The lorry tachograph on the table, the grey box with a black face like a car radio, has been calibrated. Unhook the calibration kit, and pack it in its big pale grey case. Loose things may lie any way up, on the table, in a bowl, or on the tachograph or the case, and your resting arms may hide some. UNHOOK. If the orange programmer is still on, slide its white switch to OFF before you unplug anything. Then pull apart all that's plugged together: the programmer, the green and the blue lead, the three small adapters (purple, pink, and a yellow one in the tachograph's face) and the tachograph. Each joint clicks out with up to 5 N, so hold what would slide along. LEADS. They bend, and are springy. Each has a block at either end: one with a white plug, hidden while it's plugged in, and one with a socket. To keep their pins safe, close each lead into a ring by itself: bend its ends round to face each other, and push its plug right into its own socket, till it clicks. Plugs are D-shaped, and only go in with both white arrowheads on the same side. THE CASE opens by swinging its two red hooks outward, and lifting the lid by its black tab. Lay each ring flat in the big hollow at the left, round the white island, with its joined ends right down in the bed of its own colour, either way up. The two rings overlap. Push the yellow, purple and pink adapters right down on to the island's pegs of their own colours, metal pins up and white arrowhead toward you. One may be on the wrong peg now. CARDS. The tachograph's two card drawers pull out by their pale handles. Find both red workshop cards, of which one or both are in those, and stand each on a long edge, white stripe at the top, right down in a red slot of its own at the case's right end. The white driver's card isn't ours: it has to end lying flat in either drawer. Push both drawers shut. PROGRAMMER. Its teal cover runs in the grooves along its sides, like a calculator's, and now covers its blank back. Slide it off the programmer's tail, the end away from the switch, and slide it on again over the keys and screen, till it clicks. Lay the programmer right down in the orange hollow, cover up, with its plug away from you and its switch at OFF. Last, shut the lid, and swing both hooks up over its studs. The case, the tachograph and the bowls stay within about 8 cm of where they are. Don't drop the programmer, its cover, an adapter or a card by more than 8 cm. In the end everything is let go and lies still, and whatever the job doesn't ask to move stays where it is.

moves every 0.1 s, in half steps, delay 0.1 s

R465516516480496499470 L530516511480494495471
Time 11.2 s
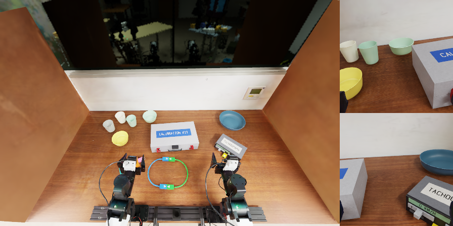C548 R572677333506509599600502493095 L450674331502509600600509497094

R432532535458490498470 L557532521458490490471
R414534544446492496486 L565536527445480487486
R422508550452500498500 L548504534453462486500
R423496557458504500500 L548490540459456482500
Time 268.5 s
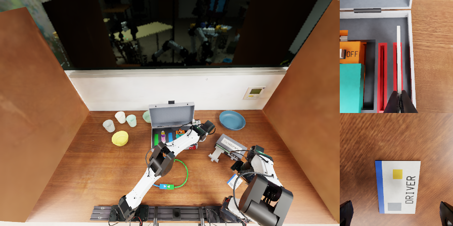C548 R600708310501600498563498422077 L542697381494579561600500509002

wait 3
L500504500
L500508500
L500512500
L498514500
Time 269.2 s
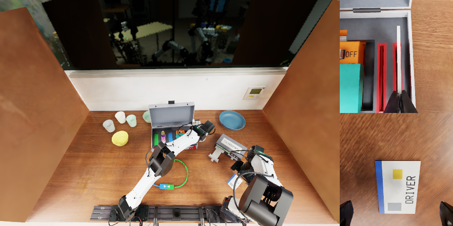C548 R600708310501600498563498422077 L542697381495579562600499509002

L498514502
L498514502
L496514504
L498516506
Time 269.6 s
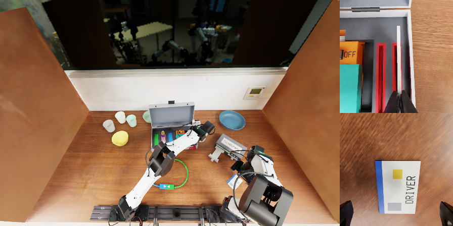C548 R600708310501600498563498422077 L542698382495578562600499509002

L498520504
L498524502
L500530500
L496536498
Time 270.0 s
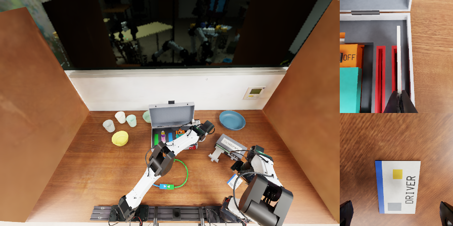C548 R600708310501600498563498422077 L542698383496578562600498509002

L496532498
L496528496
L496528496496500506499
L496528496496500506499
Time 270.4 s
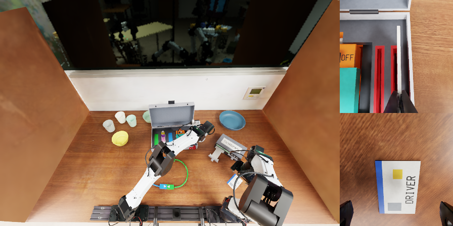C548 R600708310501600498563498422077 L542698383496578563600498509002

L496528496496500506499
L496528496496500506499
L496528496
L496528496
L496526496
L496526496
L496526498
L496526498
L496524498
L496524498
L496524498
L496524498
L494516498
L494508496
L494504498
L494502498
L494502498
L492504498
L494504498
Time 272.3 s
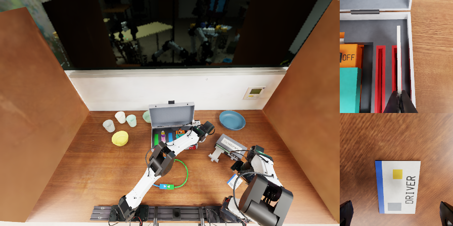C548 R600708310501600498563498422077 L542698383495577563600499509003

L494506498
L496508500
L496508500
L496508500
L496508500
L496508500
L496508500
L496508500
L498508500
L498508500
L498508500
L498506500
L498498498
L498490498
L502478500
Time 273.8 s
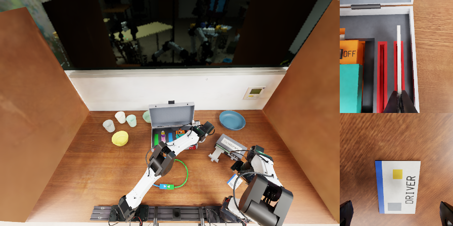C548 R600708310501600498563498422077 L541700382494579561600501509003

L502466498504498496499
L502468498506498496499
L502470496506498496499
L502474496506498498499
L502478496506498498499
L502480496506498498499
L502484496506498498499
L502486496506498498499
L500490494
L500490494
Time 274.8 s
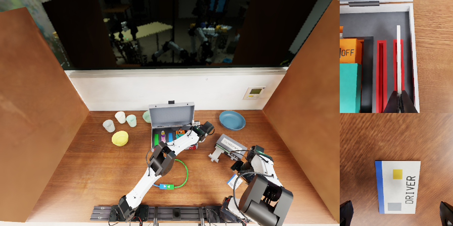C548 R600708310501600498563498422077 L541701382494579561600500509003

L500486494
L502482494
L502482494
L502482494
L502480494
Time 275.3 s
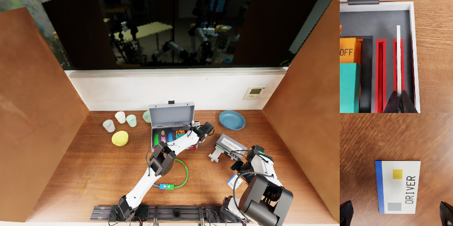C548 R600708310501600498563498422077 L541702382494579561600500509003

L502478494
L502478494
L500476496
L498476500
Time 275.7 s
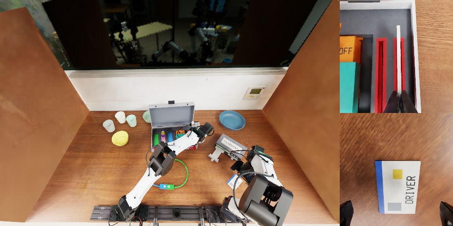C548 R600708310501600498563498422077 L541702382494579561600500510003

L498476500
L498484498506500500499
L500492498510500500499
L500496498512500501499
L500494500512500501499
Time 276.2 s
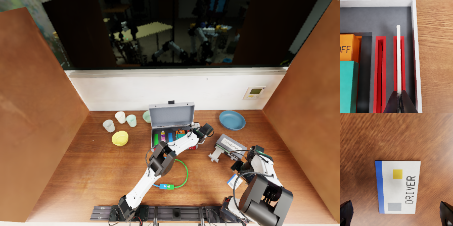C548 R600708310501600498563498422077 L541704382494578562599499510003

L500488500510500500499
L502492500508500500499
L506496498508500498499
L506498498506502498499
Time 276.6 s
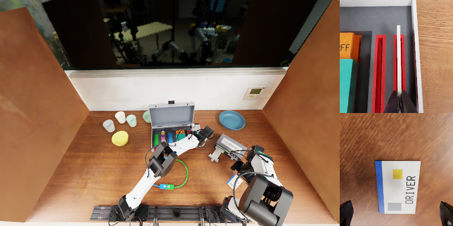C548 R600708310501600498563498422077 L541705381493575566599500511003

L504502498506502498499
L504508498506502498499
L506510498
L506510498
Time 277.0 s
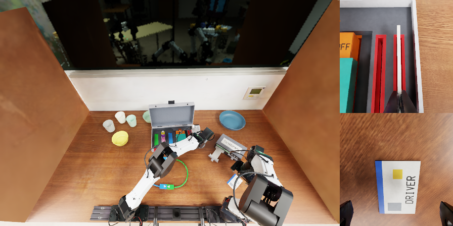C548 R600708310501600498563498422077 L541705381493572569599499511003

L506510498
L504510500
L504510500
L506510498
L504510500
L504510500
L504510498
L502504500500502500514
L500498500502502500513
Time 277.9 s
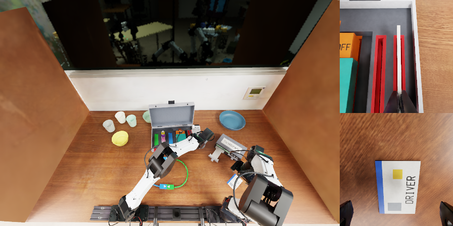C548 R600708310501600498563498422077 L541706381493572570599499511004

L502496502502502498509
L510480508504502494500
L512478509504502494500
L512476511504502494500
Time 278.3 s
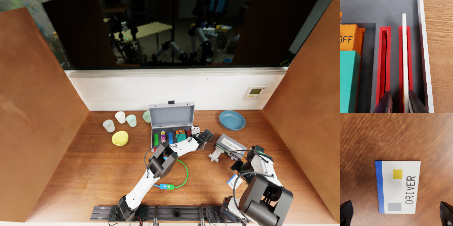C548 R600708310501600498563498422077 L540708380492573568599501511015

L512476511504502494500
L512476511506502494500
L512476511504502494500
L512478509504502494500
L510478508504500494500
L508478508504500494500
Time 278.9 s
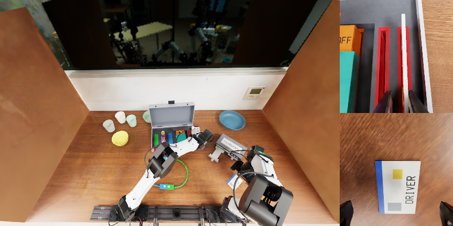C548 R600708310501600498563498422077 L540708380492572568599502510015

L508478508504500494500
L508480506504500496500
L506480506
L504484506
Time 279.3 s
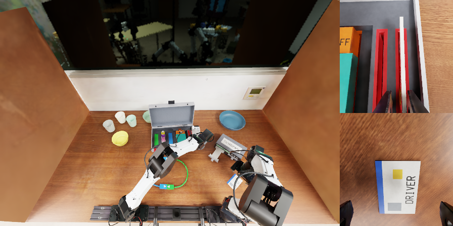C548 R600708310501600498563498422077 L541707380493572569600500510015

L502488502
L500492502
L500492502
L500492502
L500492502
L500494500
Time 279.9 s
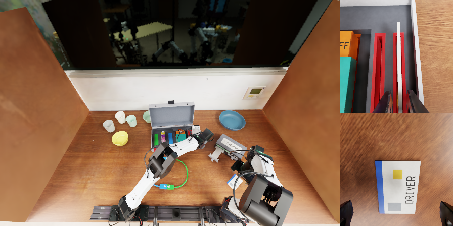C548 R600708310501600498563498422077 L541706380493572569600500510015

L500496500
hold
hold
hold
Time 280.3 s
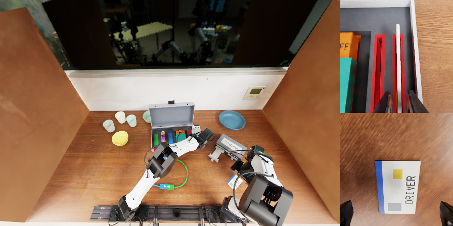C548 R600708310501600498563498422077 L542706381494571570600499510015

R502518498
R502534498
R498544492
R493544488
R494538490
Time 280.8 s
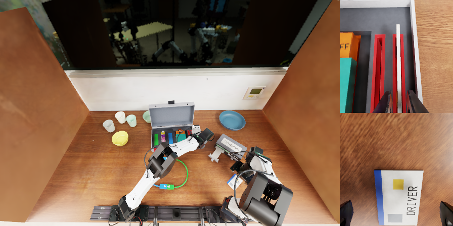C548 R601713311503600500563499422077 L542706381494571570600499510015

R496526492
R496522492
R496522492
R496524492
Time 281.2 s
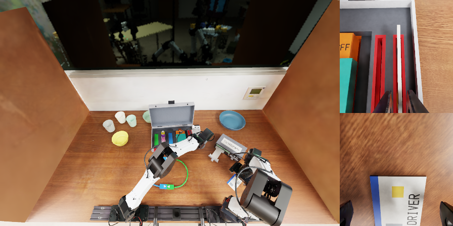C548 R601716311502600500563498422077 L541706381493571570600500510015

R494526492
R494524492
R494522492
R494516492
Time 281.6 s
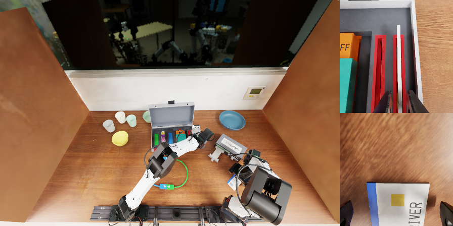C548 R601719311502600500563498422077 L541706381493571570600500510015

R496510492
R496508492
R496508494
R496508494
R496508494
R496506494
